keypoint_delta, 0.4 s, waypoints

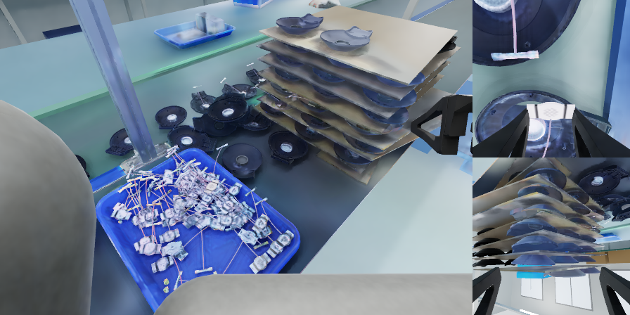R 302 204 261, -5 63 77, -100 -4 -3, 89. L -612 438 228, 0 100 -1, 59 -1 -80, 38. Base. Camera 466, 0 72 70, 100 0 0

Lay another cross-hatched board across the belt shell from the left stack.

L500500502509500488491500512 B500500500
